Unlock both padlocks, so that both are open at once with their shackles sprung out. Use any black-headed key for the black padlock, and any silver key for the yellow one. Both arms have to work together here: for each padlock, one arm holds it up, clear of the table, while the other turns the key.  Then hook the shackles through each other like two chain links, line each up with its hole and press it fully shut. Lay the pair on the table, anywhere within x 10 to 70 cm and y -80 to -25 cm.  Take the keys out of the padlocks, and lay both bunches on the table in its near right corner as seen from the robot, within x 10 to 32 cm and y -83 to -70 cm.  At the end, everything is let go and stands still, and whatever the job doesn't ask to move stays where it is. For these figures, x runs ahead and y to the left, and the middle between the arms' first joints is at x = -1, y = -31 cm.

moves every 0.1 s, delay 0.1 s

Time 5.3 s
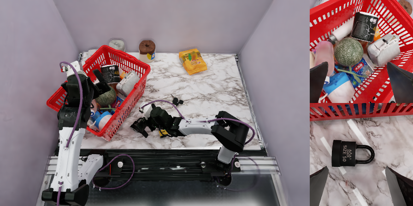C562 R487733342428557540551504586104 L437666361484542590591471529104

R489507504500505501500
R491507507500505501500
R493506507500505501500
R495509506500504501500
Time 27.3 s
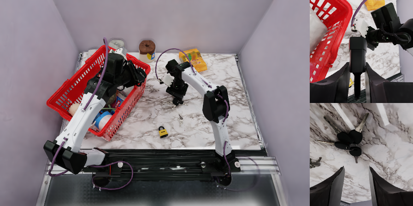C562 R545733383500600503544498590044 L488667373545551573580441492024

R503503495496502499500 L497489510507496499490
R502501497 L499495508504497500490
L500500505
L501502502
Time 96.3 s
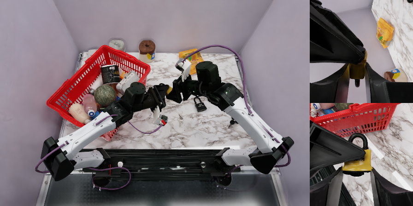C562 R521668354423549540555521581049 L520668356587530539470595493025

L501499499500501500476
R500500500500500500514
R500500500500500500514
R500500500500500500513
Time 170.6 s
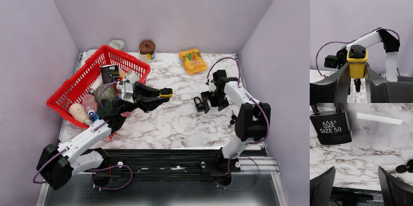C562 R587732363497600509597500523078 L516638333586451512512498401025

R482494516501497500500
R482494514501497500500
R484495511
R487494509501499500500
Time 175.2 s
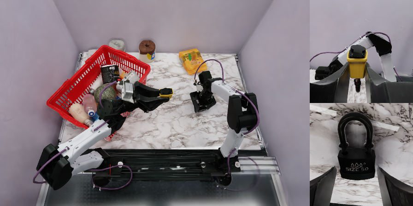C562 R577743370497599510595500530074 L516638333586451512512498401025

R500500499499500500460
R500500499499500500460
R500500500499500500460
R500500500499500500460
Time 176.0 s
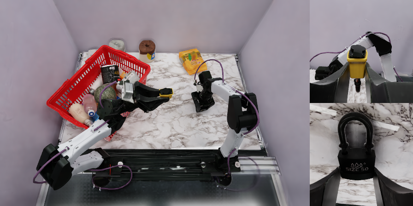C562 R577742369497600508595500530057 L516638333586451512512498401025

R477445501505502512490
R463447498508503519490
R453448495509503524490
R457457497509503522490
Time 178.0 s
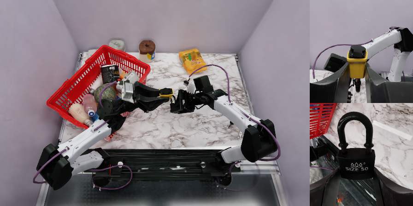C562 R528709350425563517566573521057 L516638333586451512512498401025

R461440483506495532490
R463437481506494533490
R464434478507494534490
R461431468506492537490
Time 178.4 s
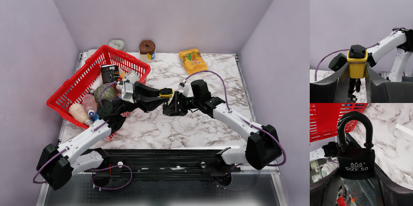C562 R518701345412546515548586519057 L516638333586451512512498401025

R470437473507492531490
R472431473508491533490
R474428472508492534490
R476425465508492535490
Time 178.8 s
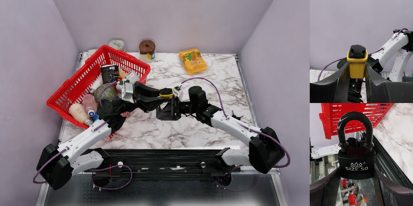C562 R509695337405530510531593517057 L516638333586451512512498401025

R483433469509492529490
R488428472510494529490
R498428479511497525490
R504430478510498521490
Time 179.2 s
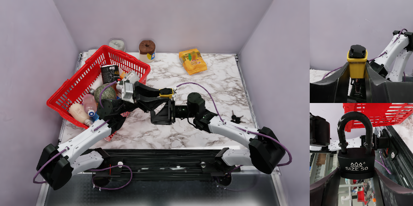C562 R502685328401511504512598516057 L516638333586451512512498401025

R510432477510498517490
R514435480510499514490
R511448486509500511490
R506459491507500510490
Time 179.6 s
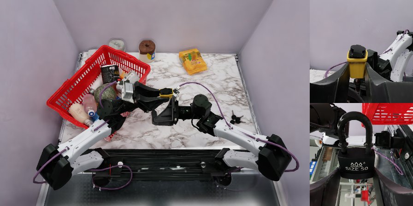C562 R505675323400504503505598518057 L516638333586451512512498401025

R503464495507500509490
R502466497508500510490
R502465498509500510490
R502463498509500511490
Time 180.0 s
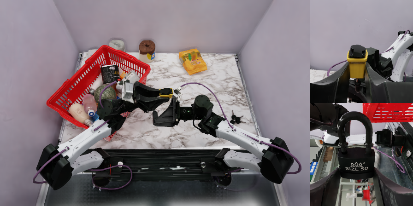C562 R505675322400505503506598517057 L516638333586451512512498401025

R502464497509500510490
R502468497509500510490
R502478497507500507490
R501489499504500504490
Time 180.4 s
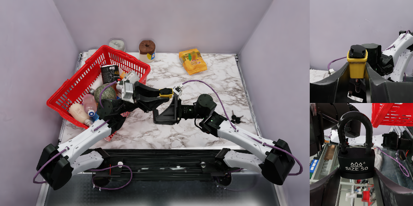C562 R506666321400497503498597524057 L516638333586451512512498401025

hold
R499503501
R499503501
R499504501
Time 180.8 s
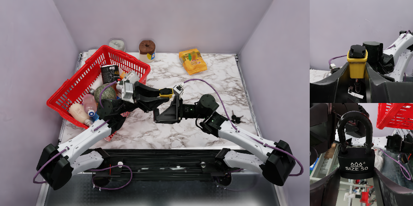C562 R506665321400495503496597525057 L516638333586451512512498401025

R499504501
R499504501
R499504501
R499504501
R499503501
R499503501
R499503501
R500502501
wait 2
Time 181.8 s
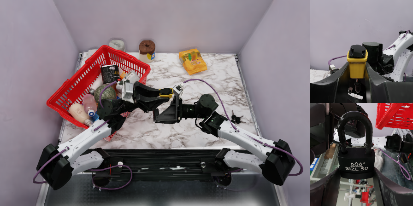C562 R506666321400496503497597525057 L516638333586451512512498401025

hold
R503495498
R506490497499501499490
R509484495
R512477494500502499490
R514478494
R515483496
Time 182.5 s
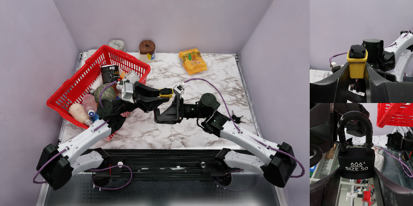C562 R507662320400498503498597523057 L516638333586451512512498401025

R515493499
R516500502
R517500501
R517500498
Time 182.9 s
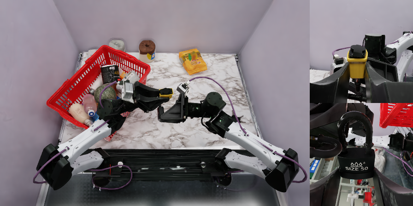C562 R511659321400498506499597523057 L516638333586451512512498401025

R518499496
R517499495
R517500495
R517500495
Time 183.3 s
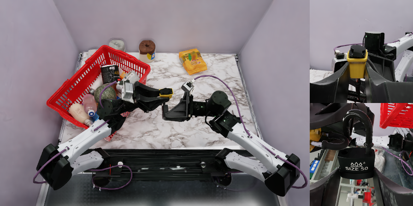C562 R515658322400497506498597525057 L516638333586451512512498401025

R516500494
R516500495
R514499494498498499490
R514497495497498499490
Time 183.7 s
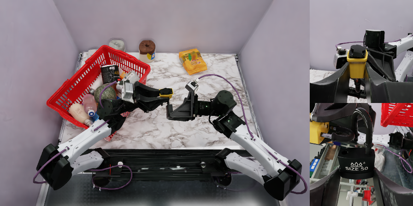C562 R519656321400497506498597525057 L516638333586451512512498401025

R512496495498499499490
R511495497
R509494501
R507493506
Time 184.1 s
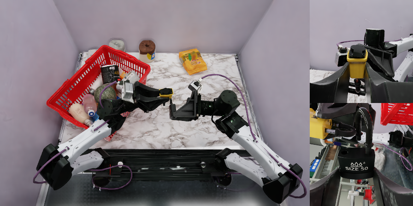C562 R522656322400497506499597524057 L516638333586451512512498401025

R505495505
R502498506
R501500506498498499490
R502499508
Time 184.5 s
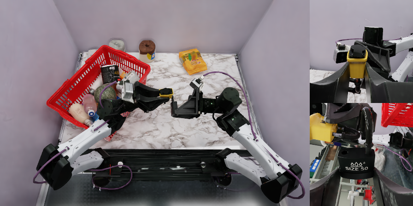C562 R523655324400497506499597524057 L516638333586451512512498401025

R502497509
R503496509
R503496508
R503496505
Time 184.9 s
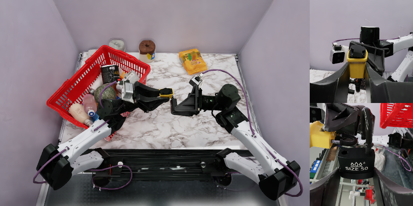C562 R523654327400498506500597523057 L516638333586451512512498401025

R502496502
R502497499
R502497499
R502497499
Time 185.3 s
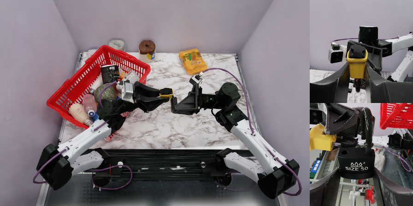C562 R523654328400498506500597523057 L516638333586451512512498401025

R502497500
R501498500
R501498500
hold
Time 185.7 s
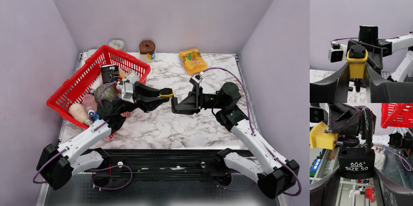C562 R523653327400497505499597524057 L516638333586451512512498401025

hold
hold
hold
R498497501500501502490
R497493501500503503490
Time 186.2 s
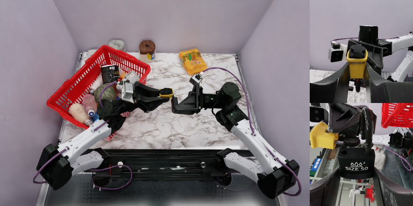C562 R523653327400497504498597523057 L516638333586451512512498401025

R497489500500503503490
R497487499500503502490
R498486498
R498486497
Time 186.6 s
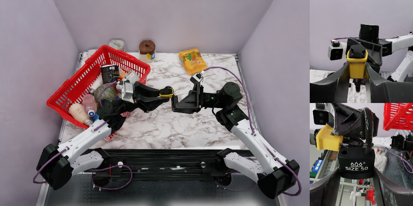C562 R523650328400495506497597524057 L516638333586451512512498401025

R498492496
R498499496
R498503493497501499490
R499504490498501499490
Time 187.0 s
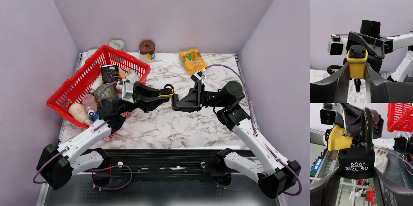C562 R523647327400494506496597526057 L516638333586451512512498401025

R500505487
R500506484
R500510484498502499490
R499514485496502498490
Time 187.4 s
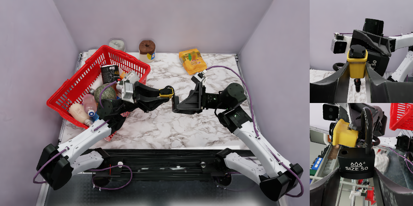C562 R523645323400492505494596528057 L516638333586451512512498401025

R498520489495502497490
R497524493495503496490
R494527498495503496490
R493529501496503497490
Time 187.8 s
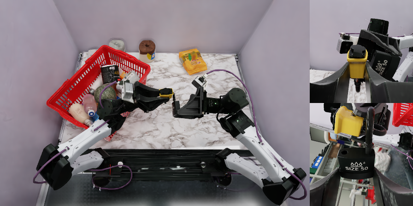C562 R523646319400492505494596526057 L516638333586451512512498401025

R491529502497503497490
R491527503498503498490
R489522502
R488521500
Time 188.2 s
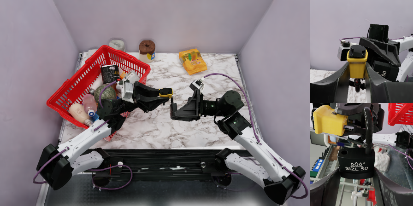C562 R521651319400494507496597523057 L516638334586451512513498401025

R490518500
R490517501
R490516501
R489515500
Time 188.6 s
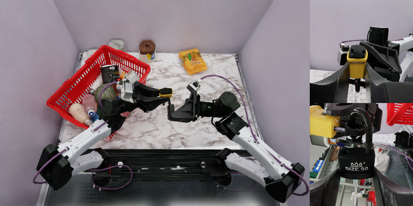C562 R519652319400494507496597522057 L515638334586451512513498401025

R489516500
R489516500
R490515500
R493514500
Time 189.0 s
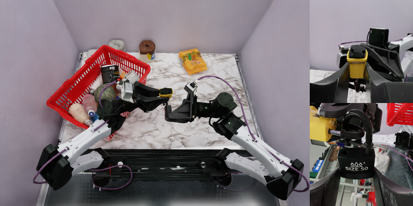C562 R516653319400494506496597522057 L515638334586451512513498401025

R495513501
R497513501
R497513501
R497513501
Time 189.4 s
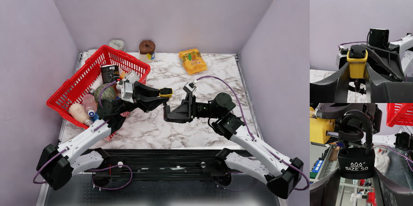C562 R515653319400494507496597522057 L515638334586451512513498401025

R497513500
R498512500
R499507500
hold
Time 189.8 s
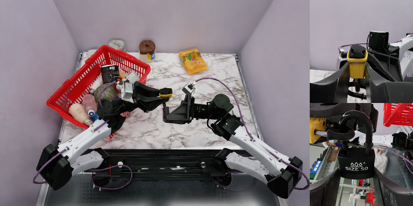C562 R515657319400496507497597523057 L515638334586451512513498401025

hold
hold
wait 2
R501501498506499502490
R502502496511498504490
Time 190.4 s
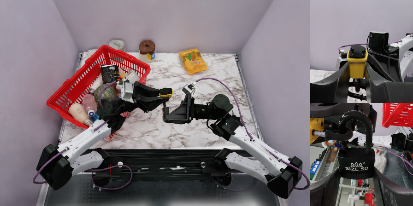C562 R515657319400495508497597524057 L515638334586451512513498401025

R501505496517498504490
R501505497520498504490
R500506498522498504490
R500506500524499504490
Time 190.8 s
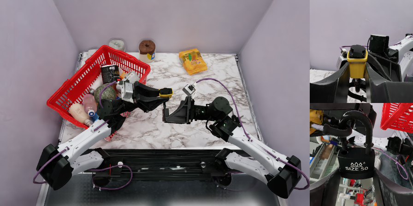C562 R515660319401491506494592539057 L516638334586451512513498401025

R499507503524499503490
R499507505524499503490
R499507506524499503490
R499508507524500503490
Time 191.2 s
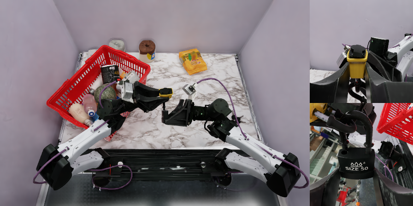C562 R514662319401487502491581558057 L516638334586451512513498401025

R500507509524500503490
R500506510524501503490
R500505511524501503490
R499505511524501502490
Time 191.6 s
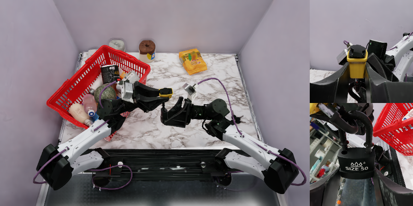C562 R513664321401484500489568572057 L516638334586451512513498401025

R499504511524500502490
R499504512524500502490
R500503513524501502490
R500501513524501503490
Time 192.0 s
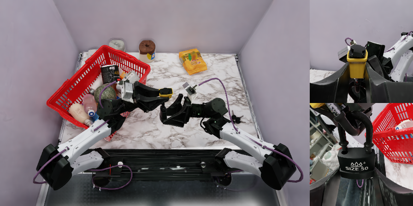C562 R512666324402482497488551585057 L516638334586451512513498401025

R500499513524501503490
R500498513524501503490
R500498511517501502490
R500495510517501502490
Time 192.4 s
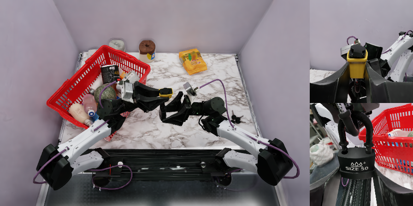C562 R512668327402481493487529595057 L516638334586451512513498401025

R500493511517501502490
R500493511515501501490
R499491513516501502490
R499489514517501502490
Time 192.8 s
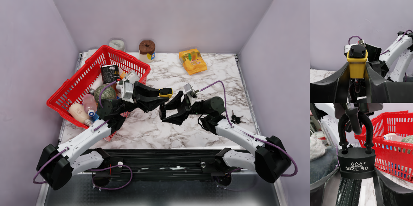C562 R512668328402481490487518598057 L516638334586451512513498401025

R499489513516501502490
R500490511511501502490
R500491508507501501490
R500491507504501501490
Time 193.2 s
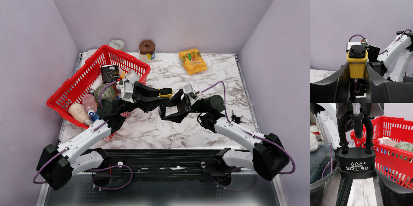C562 R511668330403480487486504599057 L516638334586451512513498401025

R500492507
R500492507
R500494506
R500498505
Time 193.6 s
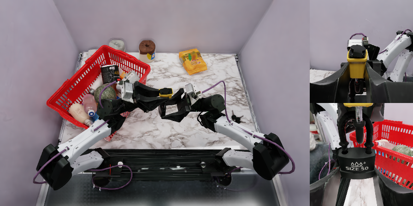C562 R512666331403479487487500599057 L516638334586451512513498401025

R500502502
R500503501497500498490
R500502500
hold
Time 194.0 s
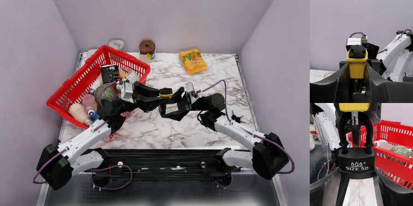C562 R511666332403480488487501599057 L516638334586451512513498401025

hold
hold
hold
R501498499
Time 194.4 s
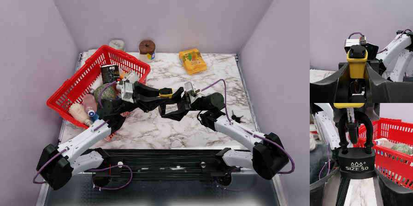C562 R511666332403481488488503599057 L516638334586451512513498401025

R501498499
R501498499
R500498499
R500498499
R500498499
R500498499
R500498499
R500498499
R500498499
hold
R501492499502499502490 L501504501499500502490
R501486498504499503490 L503508502497500503490
R503477498507500505490 L506519504494501506490
R504472497508501507490 L509529506491502509490
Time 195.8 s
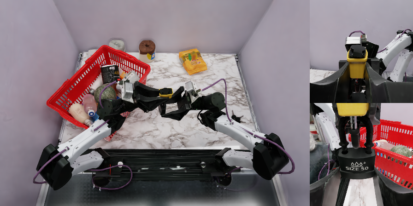C562 R511665332403480487487501599057 L516638334586451512513498401025

R504468497510501508490 L510535508489502511490
R505463497511502510490 L512541509488502512490
R505465496511502510490 L512541508488502512490
R504465496511502510490 L512542509487502513490
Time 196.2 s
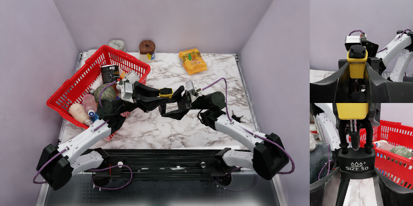C562 R511664332403480487487501599057 L515638334586451512513498401025

R503464496511502510490 L512542509487502513490
R503464496511502510490 L512542509487502513490
R502463496511502510490 L512543509487502513490
R502463496511502510490 L512544509487502513490
R502463496512502510490 L512543509487503513490
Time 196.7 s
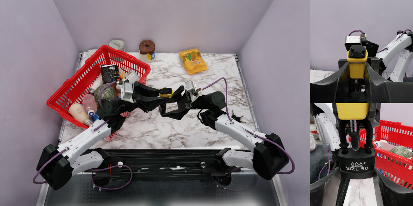C562 R511664332403480487487501599057 L515638334586450512513498401025

R502462496512503511490 L512543509487503513490
R501462496512503511490 L512544509487503513490
R501462496512503511490 L512544509487503514490
R500461496512503511490 L512545509487503514490
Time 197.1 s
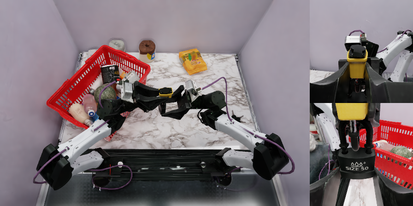C562 R511663332403480487487501599057 L515638334586450512513498401025

R500461495512503511490 L513545509486503514490
R499461495512503511490 L513546508486503514490
R499460495512503512490 L513547508486503514490
R498460495512503512490 L513548509486503515490
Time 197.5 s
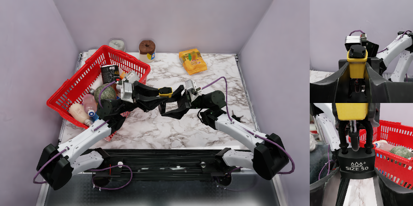C562 R511663332403481487487501599057 L515638334585449513514499401025

R498460494512503512490 L513548509486503515490
R502458495513503512490 L514551510485503516490
R506456495513503512490 L515553510484503516490
R509451495514503513490 L516557511483504517490
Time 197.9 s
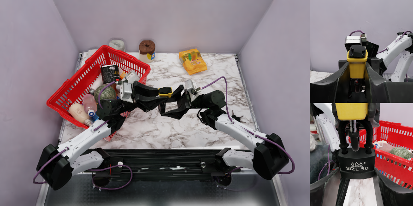C562 R511663332403481487487501599057 L515637334585449512514499401025

R512447495515504514490 L517561511482504519490
R513444494517504515490 L517564511481504519490
R513441492517504516490 L517566511480505520490
R513440492518504516490 L517566511481505520490
